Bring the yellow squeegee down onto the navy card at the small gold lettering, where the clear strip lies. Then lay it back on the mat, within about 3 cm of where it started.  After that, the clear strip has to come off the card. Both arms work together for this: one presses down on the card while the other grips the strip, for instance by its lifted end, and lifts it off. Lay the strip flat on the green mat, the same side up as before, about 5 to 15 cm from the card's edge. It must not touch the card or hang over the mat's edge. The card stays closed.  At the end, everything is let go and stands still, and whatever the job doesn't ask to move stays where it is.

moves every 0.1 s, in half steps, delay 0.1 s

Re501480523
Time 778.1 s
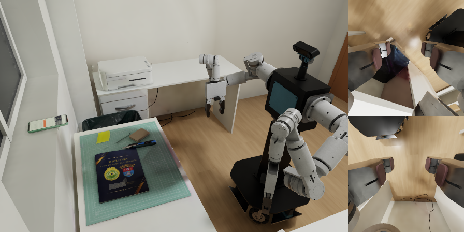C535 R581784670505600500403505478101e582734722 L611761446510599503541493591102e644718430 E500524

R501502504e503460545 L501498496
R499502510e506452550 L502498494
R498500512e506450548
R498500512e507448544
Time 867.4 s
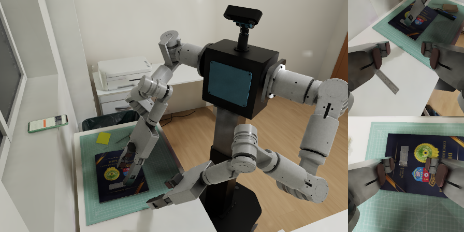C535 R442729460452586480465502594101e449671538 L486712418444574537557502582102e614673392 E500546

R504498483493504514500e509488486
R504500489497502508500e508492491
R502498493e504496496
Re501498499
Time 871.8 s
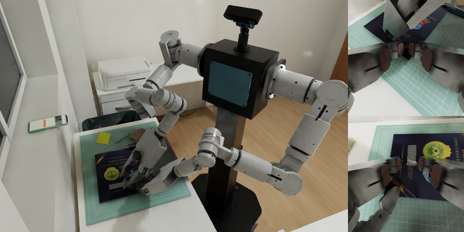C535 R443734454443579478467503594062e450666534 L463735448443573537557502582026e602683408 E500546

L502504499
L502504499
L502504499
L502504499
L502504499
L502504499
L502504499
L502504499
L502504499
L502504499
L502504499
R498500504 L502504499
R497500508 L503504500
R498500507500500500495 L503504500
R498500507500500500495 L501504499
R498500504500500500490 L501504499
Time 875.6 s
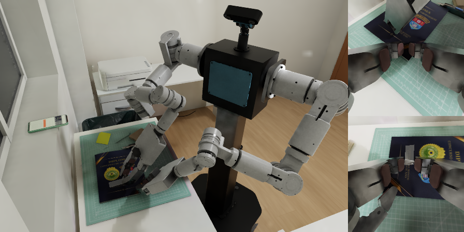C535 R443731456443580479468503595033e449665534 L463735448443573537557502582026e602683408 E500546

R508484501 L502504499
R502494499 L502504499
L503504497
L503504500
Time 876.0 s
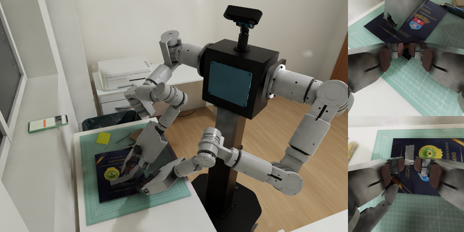C535 R444728456443579479468502595033e450663533 L463735448443573537557502582026e602682408 E500546

L502504499
L502502499
L502504499
L503504497
L503504500
L502504499
L503504497
L503504500
L502504499
L502504499
L503492497
L505480496
L503478497499500499495
L505478490500500500504
L512482484500500500507
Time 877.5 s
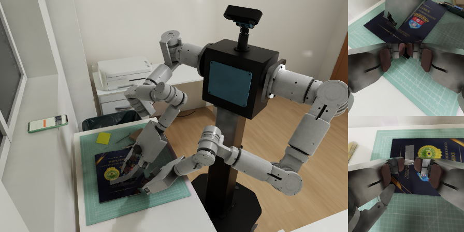C535 R444728457443579479468503595033e450663533 L464734448444574537558502582021e601681407 E500546

L515484481
L514484482
L511488485
R510500502500496500500 L509488484500500500506
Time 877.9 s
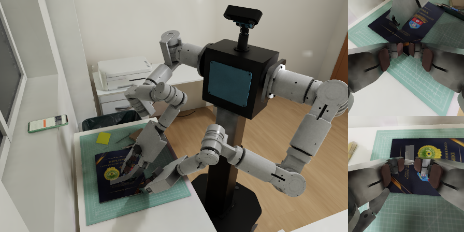C535 R444728457443579479468503595033e450663533 L467730444445575537558502582027e603680404 E500546

R518500502500492500500 L512484481500500500508
R518500502500492500500 L514484480
R518500502500492500500 L514484480
R521500503500492500500 L514486480
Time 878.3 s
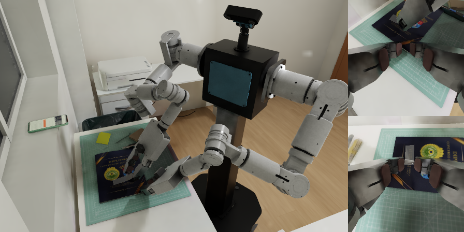C535 R448727457445579475464504593033e450664533 L470727441445575537558502582034e605679402 E500546

R513500502 L509490486
R515502502500492500500 L506488486500500500520
R524502503500488500500 L507484481500500500520
R527500503500490500500 L506484476500500500505
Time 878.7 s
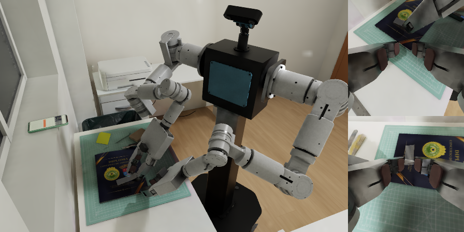C535 R452727457446579472458504591033e450665534 L472725438445574538558502582051e606677400 E500546

R527500503500490500500e508516503 L507482478
R528500504500488500500e507516505 L508482476
R520502504500492500500 L504488483
R517502501500492500500 L502490485500500500527
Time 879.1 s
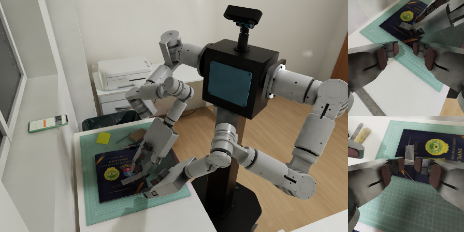C535 R457728458448579468451504587033e450667535 L473721433445574538558502581054e607675397 E500546

R525500501500490500500 L504486480500500500526
R527500503501490501500 L503482476499500501507
R527502503501488501500 L503482476
R525502501500488500500 L503484476
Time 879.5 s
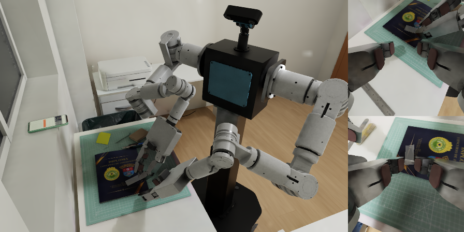C535 R461728458450579465447503585033e451668535 L474719430445574538558502581080e607673396 E500546

R517500501500494500500 L501488483
R517500501500492500500 L501488486500498500523
R525502501500490500500 L502486482500500500523
R525502501500490500500e507512502 L503484479500500500507
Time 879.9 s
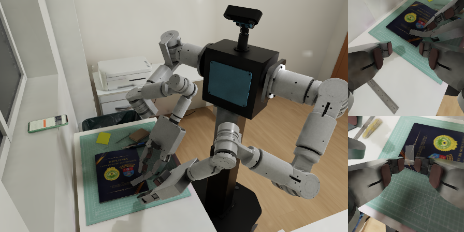C535 R467728459453579461440503580033e451668535 L474716425445574537558502581097e607670394 E500546

R528502499500488500500 L501484477
R530502500500488500500 L503486479
R517500501500494500500 L502490487
R517502501500494500500 L499496496
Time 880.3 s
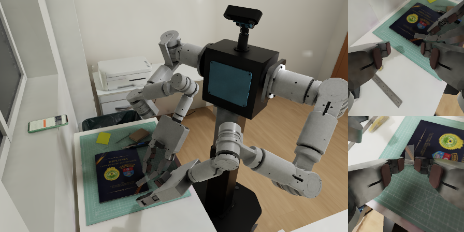C535 R472728459456579458434503575033e452670536 L475713421444574537558502582102e607668393 E500546

R524502500500490500500
R527502497501488499500
R527502497500488500500
R526502499500490500500
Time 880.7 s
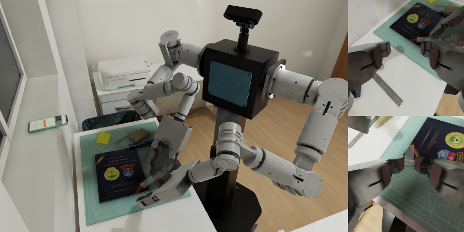C535 R477729459459579455429503570033e452671536 L475713421445574537558502582102e607667393 E500546

R517502501501494501500
R517502498501494501500e510510499
R526502496500490500500e510512502
R530504498500490500500
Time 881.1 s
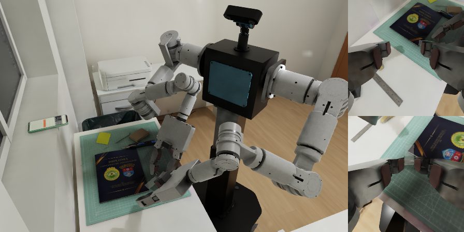C535 R481730458461579453424502565033e453672536 L475713421445574537558502582101e607667393 E500546

R527502497500490500500
R527502497500488500500
R516502499500494500500
R517502498500494500500
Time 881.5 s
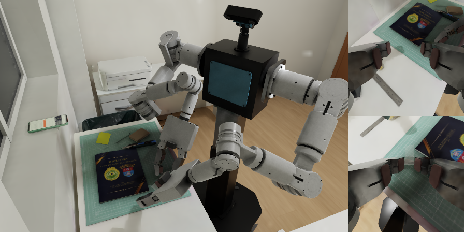C535 R487730457465579450420503560033e454673536 L475713421445574537558502582101e607667393 E500546

R524502497500490500500
R527504497500490500500
R527504497500490500500
R527502497500490500500
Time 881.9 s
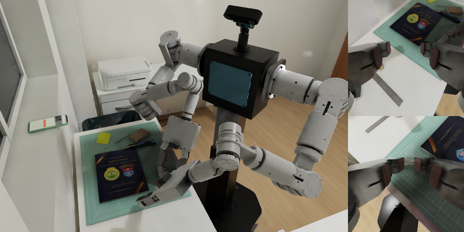C535 R491730457468579448417503555033e455673536 L475713421445574537558502582101e607667393 E500546

R514500498500494500500
R514504498500492500500
R521508497500488500500
R517506498500492500500e505512506
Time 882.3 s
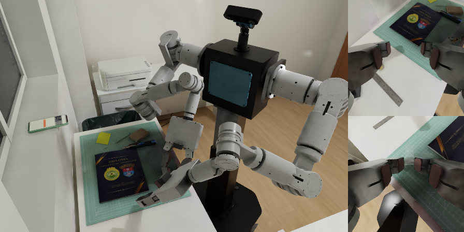C535 R497731456473579445412503548033e455674536 L475713421445574537558502582101e607667393 E500546

R508510500e511514503
R508516500
R503518500
R500518500
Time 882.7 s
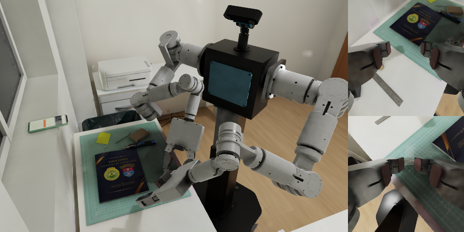C535 R499734456474579444411503546033e455676537 L475713421445574537558502582101e607667393 E500546

R500510503501500501512
R499504501501500501512
hold
hold
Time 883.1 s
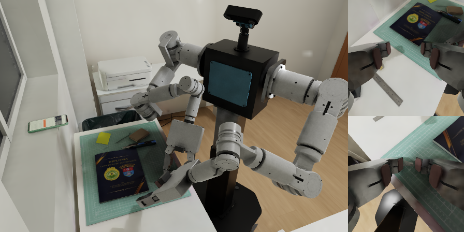C535 R499736456474579445411502546043e455677538 L475713421445574537558502582101e607667393 E500546

hold
hold
hold
hold
